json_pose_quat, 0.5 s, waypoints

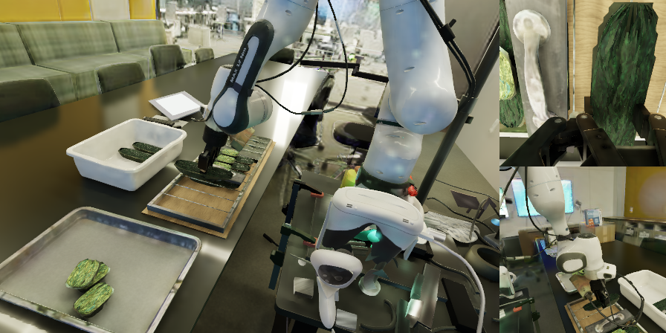R 504 26 100, 19 2 -98, -12 99 0, 41. Camera 123 716 586, 28 -82 -50, -92 -38 12
{"arm": {"position": [0.504, 0.026, 0.100], "rotation": [0.097, -0.062, 0.993, 0.005], "gripper": 0.041}}

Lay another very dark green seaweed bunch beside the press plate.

{"arm": {"position": [0.491, 0.019, 0.093], "rotation": [0.099, -0.052, 0.994, 0.008], "gripper": 0.001}}
